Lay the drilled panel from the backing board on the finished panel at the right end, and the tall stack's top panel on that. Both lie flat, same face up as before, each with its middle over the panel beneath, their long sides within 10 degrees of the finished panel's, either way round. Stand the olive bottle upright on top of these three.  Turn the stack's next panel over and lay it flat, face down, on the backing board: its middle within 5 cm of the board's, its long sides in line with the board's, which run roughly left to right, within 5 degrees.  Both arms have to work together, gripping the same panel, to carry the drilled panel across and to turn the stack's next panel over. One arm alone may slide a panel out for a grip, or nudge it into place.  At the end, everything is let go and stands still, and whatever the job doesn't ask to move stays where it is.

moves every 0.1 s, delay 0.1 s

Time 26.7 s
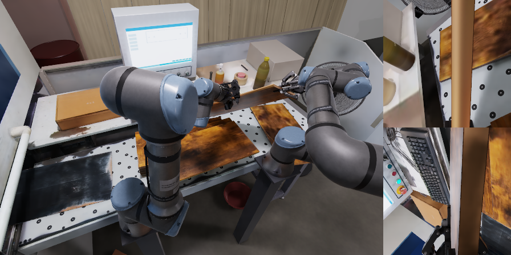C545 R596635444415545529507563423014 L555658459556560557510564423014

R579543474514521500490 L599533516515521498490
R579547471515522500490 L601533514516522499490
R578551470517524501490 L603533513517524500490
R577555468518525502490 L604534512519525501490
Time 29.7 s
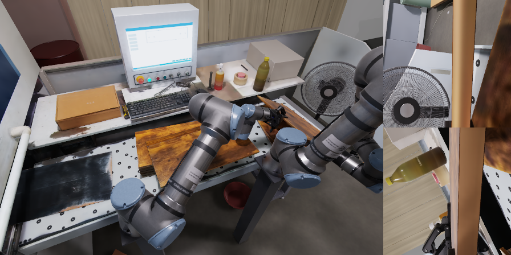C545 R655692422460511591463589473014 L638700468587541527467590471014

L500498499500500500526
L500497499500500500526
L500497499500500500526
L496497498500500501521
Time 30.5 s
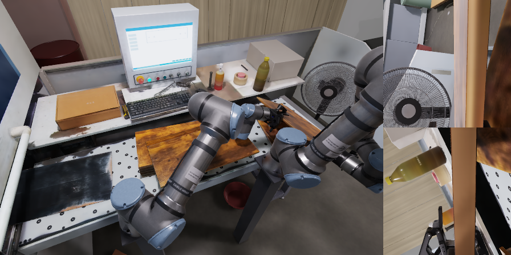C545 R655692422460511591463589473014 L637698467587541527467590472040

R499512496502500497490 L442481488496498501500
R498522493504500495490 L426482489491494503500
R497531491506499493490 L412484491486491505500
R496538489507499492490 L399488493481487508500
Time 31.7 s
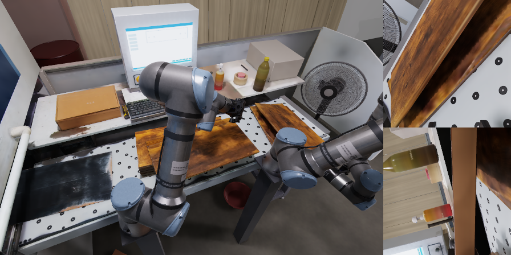C545 R653716416460505591480597486014 L570689462569565531472564428040

R497543494507500490490 L377498487477475509513
R497542495507500491490 L377498486478474509505
R497542496507499491490 L378498485478474508500
R498542496507499491490 L378497484479473508500
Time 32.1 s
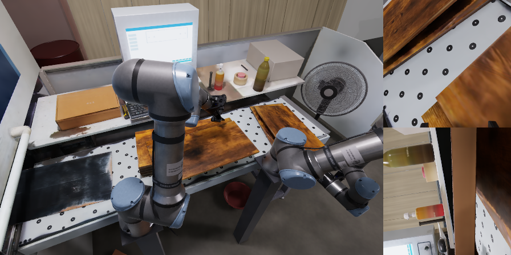C545 R653725415460503592487599491014 L544687460559575531482549415053

R498542496506499491490 L378497483479473508500
R498538497506499491490 L378497482480472508500
R498535497505500492490 L379496480481472508500
R498526497504500494526 L379496479481472508500
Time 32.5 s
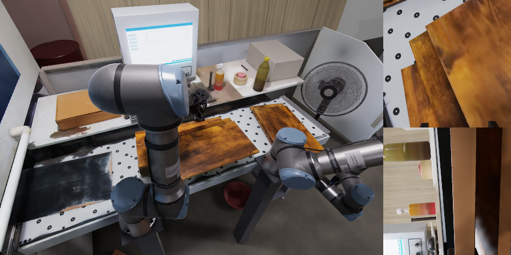C545 R652736414459501591495600497014 L512686457545584529502531405053

R499519498503500496526 L379495478482472508500
R499512498502500497526 L380495476482471508500
R500507498501500498526 L380494475483471508500
R502504493501500499517 L381493473483471508500
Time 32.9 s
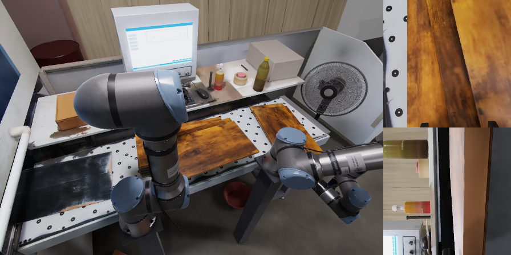C545 R652741414460500591499600499022 L486685453535590526520519404053

R505502487 L381492472484471507500
R510501476 L381491472485471507500
R514501466 L381490471485471507500
R515501464 L392490472487474506500
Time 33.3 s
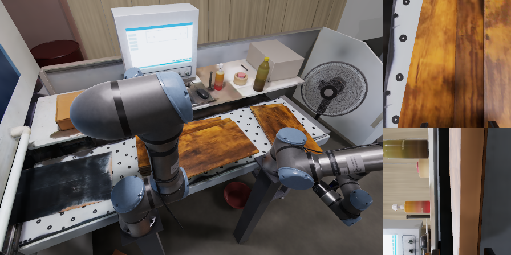C545 R653742411460500591500600500040 L454683446522596519545508411053

R515500465 L403491474488476506500
R511500474 L427493479491482504500
R508500482 L447495484494487503500
R504500489 L467497490496492502500
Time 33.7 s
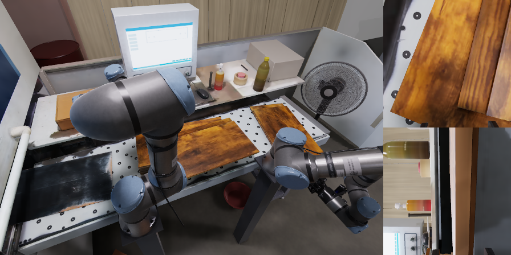C545 R657742403460499591499600500040 L431680441514598513561502421053

R503500494 L481499494498495501500
R501500497 L490500496
L495500498
L497500498
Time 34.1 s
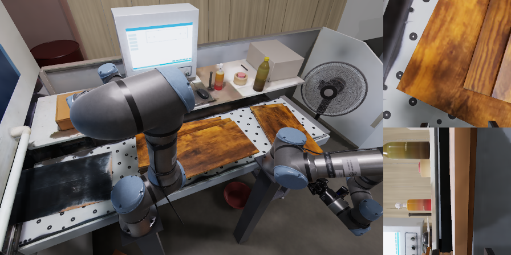C545 R657742401460499591499600500040 L425680439512599512565501424053

L498501498
L499501499
hold
hold
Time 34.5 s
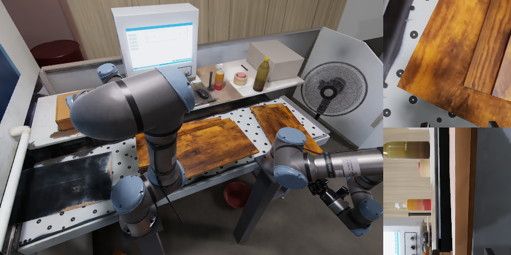C545 R657742401460500591500600500040 L424680439512599512566501425053

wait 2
R499496497495496499500 L490499497499498501500
R498491494491493499500 L480498494498496501500
R494482492480485497500 L456495487495490502500
R491475490471480496500 L435492482494484503500
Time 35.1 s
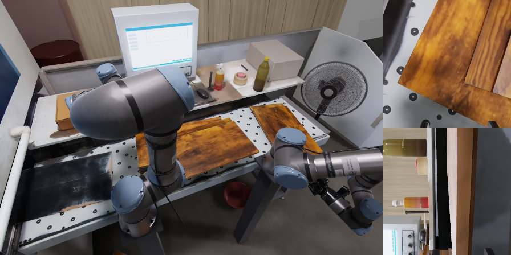C545 R657741400457503590501600497040 L422680438511599511567501426053

R484468497463475494500 L415489476492479505500
R480463505457472492500 L401487471492476505500
R473462520453472490500 L395486468492474506500
R467461533451472488500 L392485465492473506500
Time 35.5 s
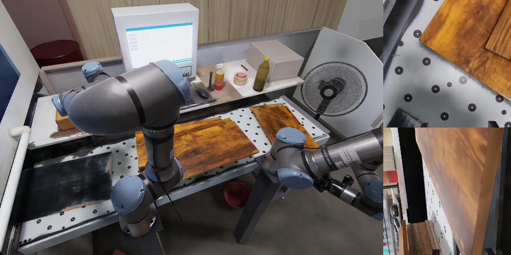C545 R654734400441528576508595471040 L404677433507600507578499437053

R462464544452475486500 L403487468493476505500
R458466552453477485500 L416488472494479504500
R456470555458481483500 L440491479496485503500
R454473557461484483500 L460494486497490502500
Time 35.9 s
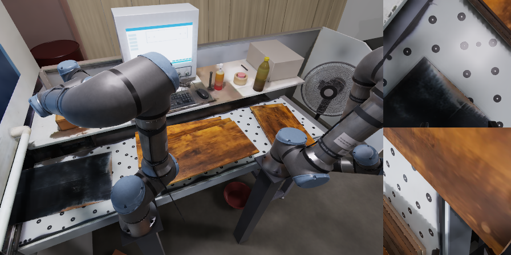C545 R646724410432559542527575439040 L380674425501600502589499454053

R453476555466487482505 L477497492499494501500
R452478553469490481505 L487498496499497501500
R451480549473492480505 L494499498
R450481546475494480505 L497499500
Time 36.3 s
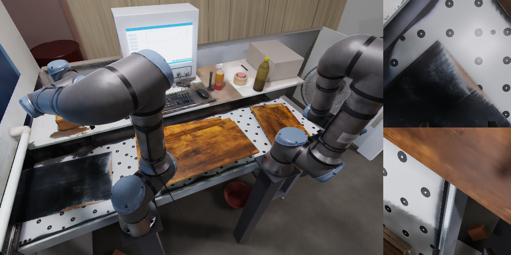C545 R635718423438578513545548425041 L373673423500600500592500460053

R447482541478496479500
R445483537479497478500
R442484530482499478500
R439485523483500477500
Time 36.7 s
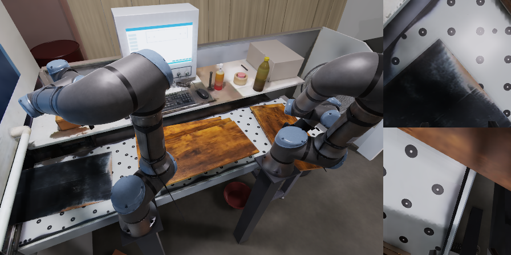C545 R623714434453588493555523420044 L372673423500600500592500461053

R436486516486501477500
R435487510488502476500
R433488503491503476500
R432489499494504476500
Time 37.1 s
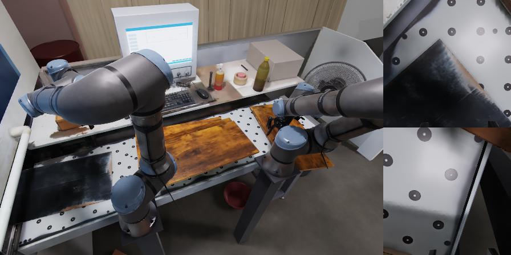C545 R608710439470594481557502418044 L372673423500600500592500461053

R432489493498505476500
R431490490501506476500
R431490484505506476500
R431491479508507477500
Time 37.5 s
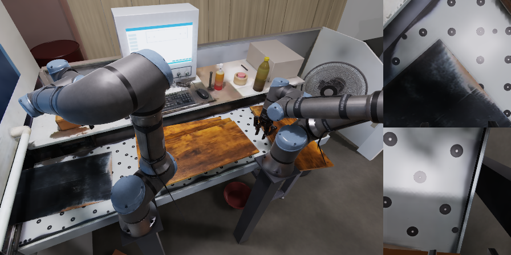C545 R592708438489597479553487416044 L372673423500600500592500461053

R431492474512507478500
R432493469516507479500
R434494463521507481500
R435495459525507483500
